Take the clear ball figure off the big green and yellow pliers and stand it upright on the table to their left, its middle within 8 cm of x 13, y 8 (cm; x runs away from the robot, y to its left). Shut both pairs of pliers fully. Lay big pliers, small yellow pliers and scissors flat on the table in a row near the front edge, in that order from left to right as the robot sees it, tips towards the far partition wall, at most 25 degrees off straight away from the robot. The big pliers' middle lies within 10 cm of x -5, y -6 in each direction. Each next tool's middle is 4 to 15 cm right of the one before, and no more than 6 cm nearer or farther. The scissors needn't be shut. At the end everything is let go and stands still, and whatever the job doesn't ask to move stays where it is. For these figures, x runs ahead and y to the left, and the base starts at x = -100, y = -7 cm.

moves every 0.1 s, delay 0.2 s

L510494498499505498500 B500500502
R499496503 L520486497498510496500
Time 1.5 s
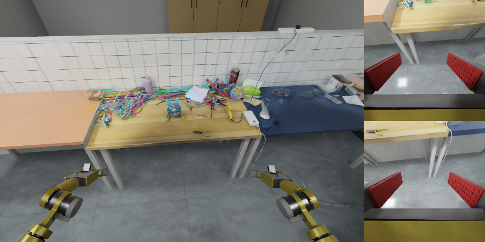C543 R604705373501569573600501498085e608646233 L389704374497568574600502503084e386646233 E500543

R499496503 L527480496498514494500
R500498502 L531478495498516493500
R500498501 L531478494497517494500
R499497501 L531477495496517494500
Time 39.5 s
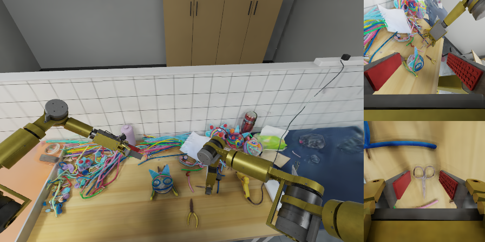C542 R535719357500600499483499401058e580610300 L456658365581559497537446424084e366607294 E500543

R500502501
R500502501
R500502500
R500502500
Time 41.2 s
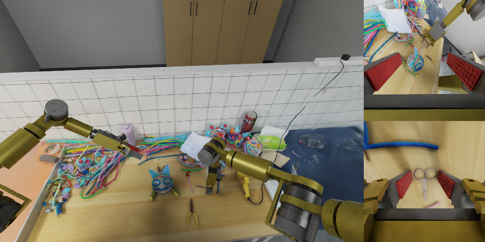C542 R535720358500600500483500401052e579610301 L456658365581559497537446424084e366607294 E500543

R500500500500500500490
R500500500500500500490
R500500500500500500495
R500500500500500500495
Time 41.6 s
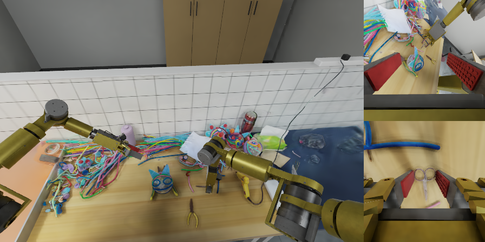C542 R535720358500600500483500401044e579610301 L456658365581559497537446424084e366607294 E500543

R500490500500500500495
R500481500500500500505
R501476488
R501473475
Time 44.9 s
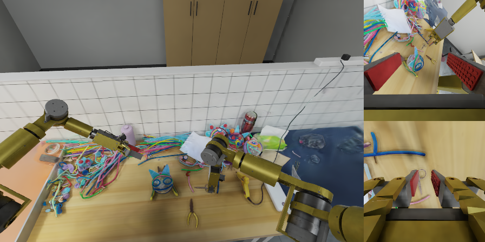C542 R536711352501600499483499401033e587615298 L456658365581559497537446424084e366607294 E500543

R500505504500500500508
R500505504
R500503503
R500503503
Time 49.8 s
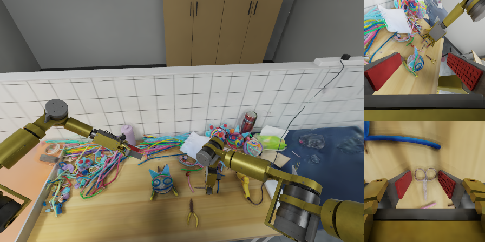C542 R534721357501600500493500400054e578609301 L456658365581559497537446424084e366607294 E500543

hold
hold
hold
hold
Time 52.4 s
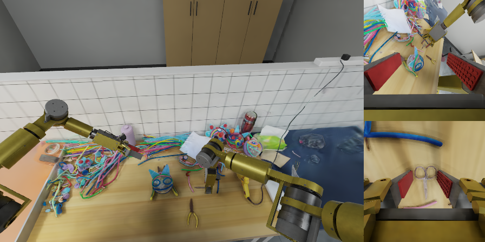C542 R533720358501600502494502400049e579611300 L456658365581559497537446424084e366607294 E500543

R500500500500500500495
R500500500500500500490
R501501500500501500495
R500500501500501500495
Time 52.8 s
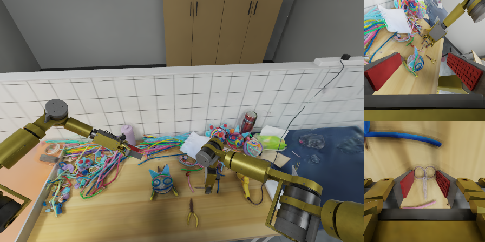C542 R533720357501600501494501400045e579610300 L456658365581559497537446424084e366607294 E500543

R500500500500500500495
R501500500500500500505
hold
hold
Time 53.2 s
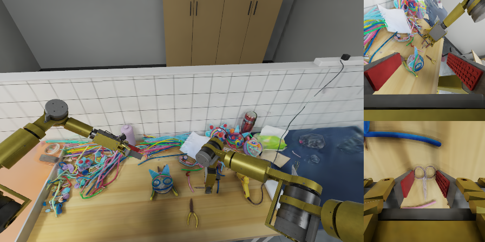C542 R533720357501600501494501400045e579610300 L456658365581559497537446424084e366607294 E500543

hold
R500497500
R500493500
R501486497
R501481493
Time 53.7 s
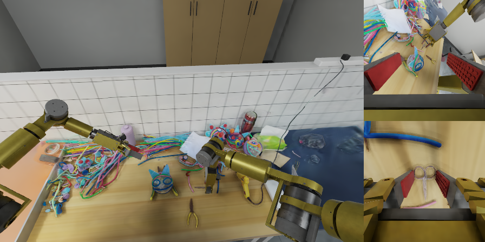C542 R533719357500600501494501400045e580610300 L456658365581559497537446424084e366607294 E500543

R501480486
R501480481
R501490489
R501499497e499506495
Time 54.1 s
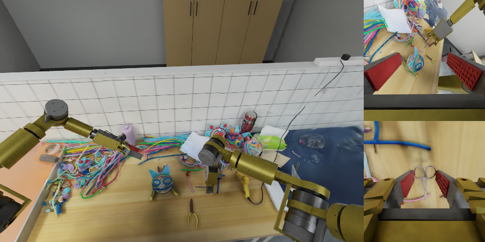C542 R534711353500600501493501400044e585614299 L456658365581559497537446424084e366607294 E500543

Re497504496
hold
hold
hold
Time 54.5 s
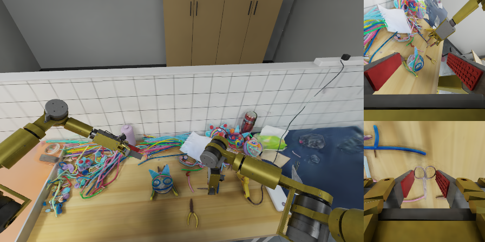C542 R535710351501600501493501400044e587617297 L456658365581559497537446424084e366607294 E500543

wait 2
R500500500500501500500e499500500
R500501497500504500500e499502498
R499502494500507500500e500505496
R498504491500511500500e499507493
R498505488500514500500e499509491
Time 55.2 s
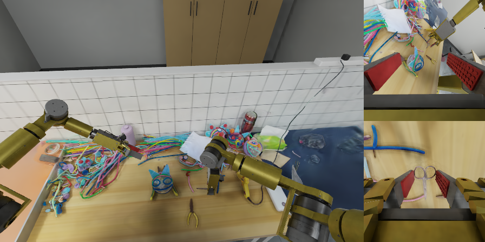C542 R535710350501600501489501401044e587618296 L456658365581559497537446424084e366607294 E500543

R498506485499517500500e500511489
R498506484499519500500e500512487
R498505483500521501500e501514485
R499506482500523501500e502515483
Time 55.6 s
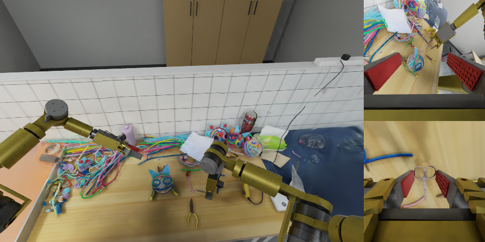C542 R534713345502600500466501406044e587621292 L456658365581559497537446424084e366607294 E500543

R500506481499524500500e500514483
R500505480499525500500e500514482
R500505481500526501500e501515481
R501505481500527501500e501514480
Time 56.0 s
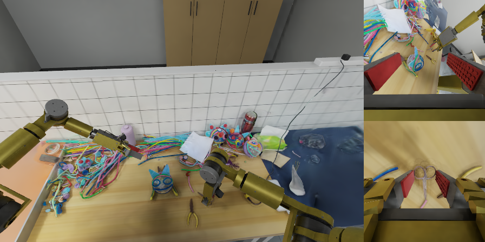C542 R534714338501600500435501424044e587627286 L456658365581559497537446424084e366607294 E500543

R502504481500526500500e500513481
R503503482500525500500e500511482
R503502483499524500500e500510483
R503502485499522500500e500509484
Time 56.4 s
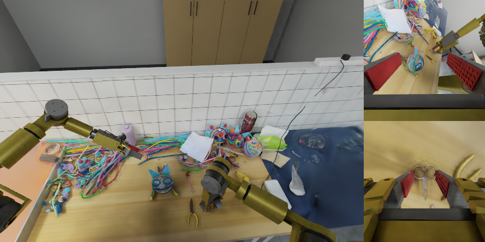C542 R534716330500600500411500455044e588633278 L456658365581559497537446424084e366607294 E500543

R504502487500520500500e501508484
R504502488500517500500e501507486
R503501490500514500500e501506489
R503500494500510500500e500504492
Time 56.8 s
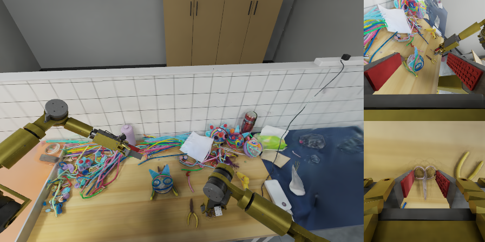C542 R535717324501600500401501486044e588636271 L456658365581559497537446424084e366607294 E500543

R502501496500506500500e500502495
R501501498e500501498
hold
hold
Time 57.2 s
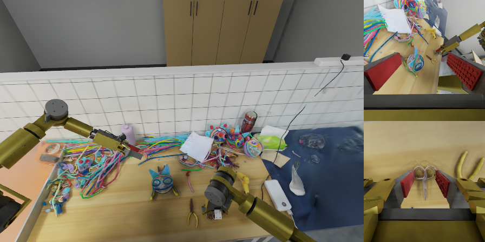C542 R536717322500600500400500499044e588638268 L456658365581559497537446424084e366607294 E500543

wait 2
R500504500
R499508500
R500507500
R500505500e508498507
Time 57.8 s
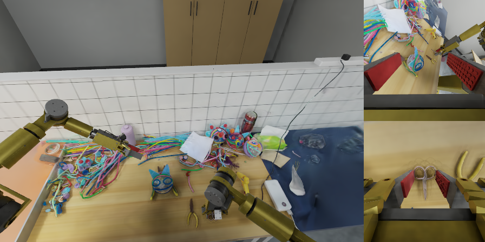C542 R536718322500600500400500499044e588638268 L456658365581559497537446424084e366607294 E500543

R500502500500500500516e508498507
R503500501500499500516
R501500500500500500514
R500500500500500500505
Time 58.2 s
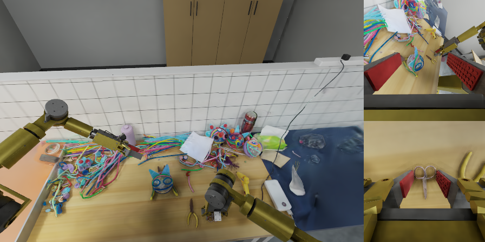C542 R536720321500600499400500500051e590638269 L456658365581559497537446424084e366607294 E500543

hold
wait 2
R502482500
R503465500
R509453501500500500515
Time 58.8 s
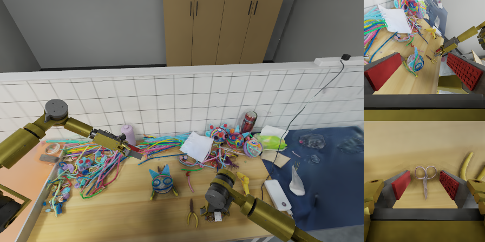C542 R537718321500600499400500499059e590638270 L456658365581559497537446424084e366607294 E500543

R518448501500500500515
R518453502501500500521
R516459502501500500513e511493514
R508477502500500501508e509495511
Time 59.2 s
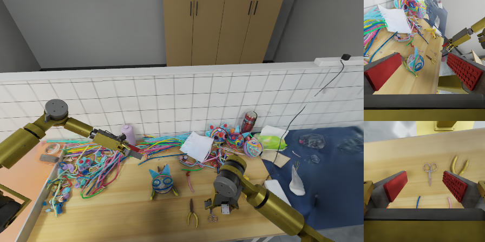C542 R542699321501600499400501499073e591636272 L456658365581559497537446424084e366607294 E500543

R503494502
hold
hold
hold
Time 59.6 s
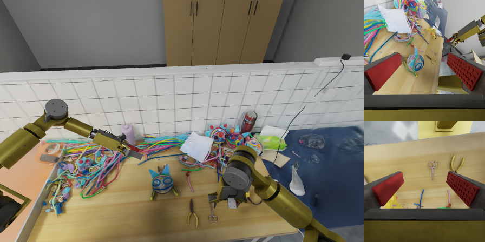C542 R545690322500600500400500499081e594635276 L456658365581559497537446424084e367608295 E500543

hold
L504507502e504503500
L516526506500498500500e515508501
L529546507500497499500e527513502
L534557502e534514502
L532554496499499501500e533512502
L523536495e522508500
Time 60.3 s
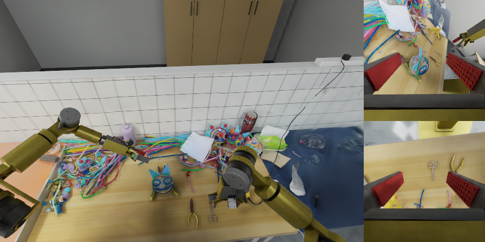C542 R545691322500600500400500499081e594635276 L463672368581559500539447425084e373611295 E500543

L510515496e509503500
L502503499
hold
hold
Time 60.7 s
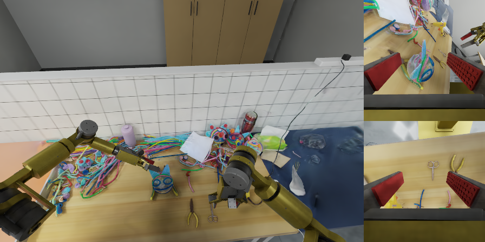C542 R545691322501600500400501499081e594635276 L471685366580560500540446426084e382614296 E500543

hold
L505503500500500500488
L509506500500500500488
L512507500500501500480
L512507500500501500490
L512507500500500500483
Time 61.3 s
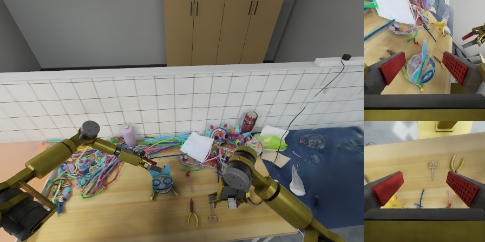C542 R545691322501600500400501499081e594635276 L473687366580560500540446426069e383614296 E500543

L512507500500500500488
L511507500500500500477
L511507500500500500487
L508505500500500500491
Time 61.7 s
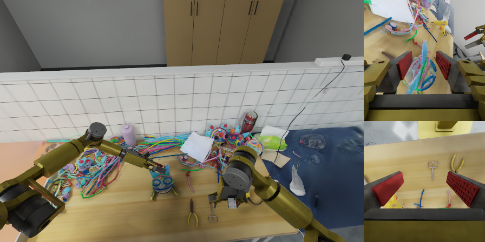C542 R545691322501600500400501499081e594635276 L478690366580560499540446426046e388613298 E500543

L505502500
L502501499500500500467
L501501500500500500467
L500501500500500500477
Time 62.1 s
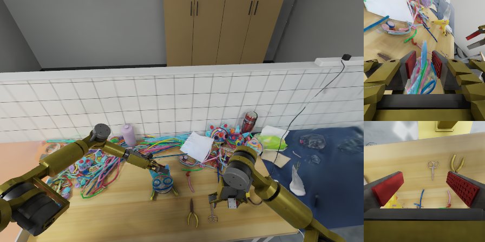C542 R545691322501600500400501499081e594635276 L480692366580560499539446425028e391612299 E500543

L500500500501500500495
L500500500501500500495
hold
L497486500
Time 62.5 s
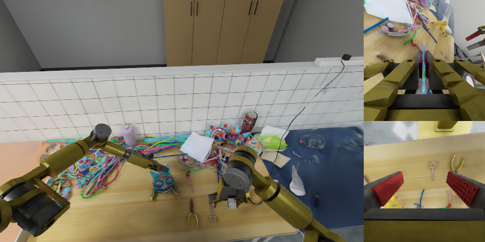C542 R545691322501600500400501499081e594635276 L481691366580559500539447425005e391613298 E500543

L495472501
L486472503
L479476504
L486487503
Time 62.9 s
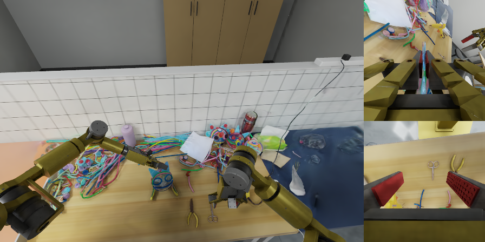C542 R545691322501600500400501499081e594635276 L480684367580559500539447425005e387613297 E500543

L496496501
hold
hold
hold
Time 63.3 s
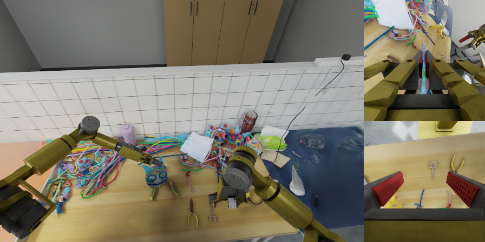C542 R545691322501600500400501499081e594635276 L474680368580560500540447425005e382612297 E500543

hold
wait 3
L478505506498493496496e486507490
L423516518496477489496e454522462
L370522524497466487496e431527438
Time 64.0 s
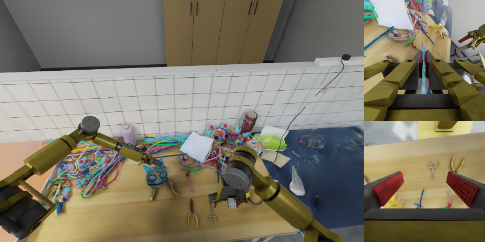C542 R545691322501600500400501499081e594635276 L474680368581558501540446426005e379614294 E500543

L380518516499472493496e444516446
L443508505500488498496e475505475
L489502500
hold
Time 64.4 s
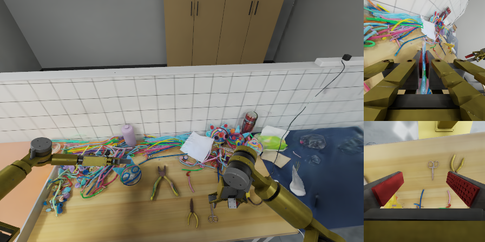C542 R545691322501600500400501499081e594635276 L432686375582548531556438446005e360621277 E500543

hold
hold
hold
L500504500
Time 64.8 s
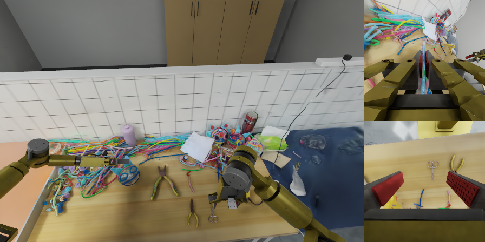C542 R545691322501600500400501499081e594635276 L431686375582547531556438446005e360621276 E500543

L500508499
L500510499
L500510500
L500506501
L500504500
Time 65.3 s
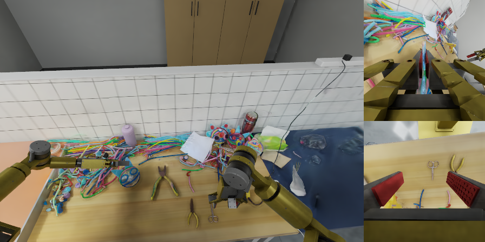C542 R545691322501600500400501499081e594635276 L431690375582547531556438446005e361621277 E500543

L500502500500500500535
L500500500500500500535
L500499501500500500530
L500500500500500500511
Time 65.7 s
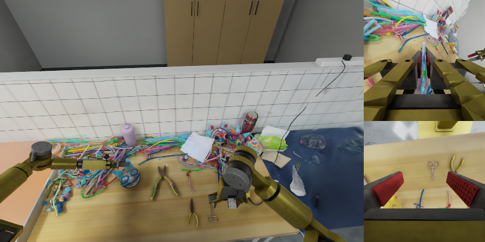C542 R545691322501600500400501499081e594635276 L431692375582547531556438446018e362621278 E500543

hold
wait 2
L495487510
L491474520
L493465520500498502500
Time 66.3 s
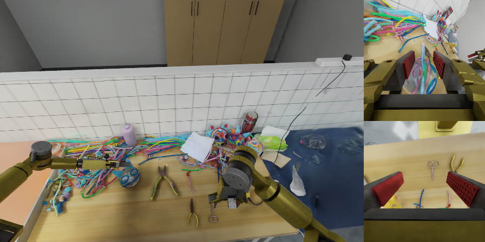C542 R545691322501600500400501499081e594635276 L431691376583547531556438446038e361621278 E500543

L497462514499497503500
L500478504497493508508
L502493500495489512508
L505498494495489513512
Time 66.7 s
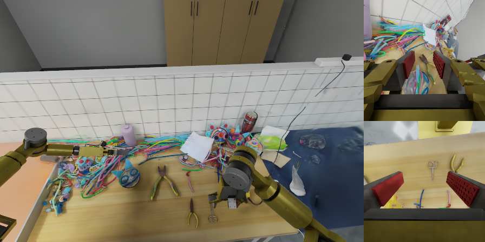C542 R545691322501600500400501499081e594635276 L429676383579551534561438450038e357616280 E500543

L504497496495489514508
L505497496495490514512
L506496497494490514509
L506495498494490514512
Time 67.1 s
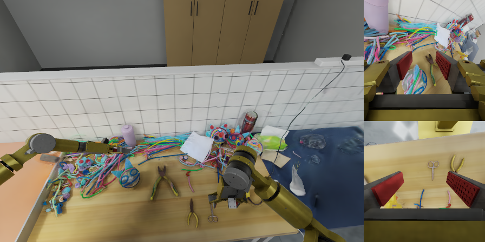C542 R545691322501600500400501499081e594635276 L430675382561568541579448469049e350615276 E500543

L508493499494490513508
L508494499494490513511
L508493500494491513508
L508493500493491513512
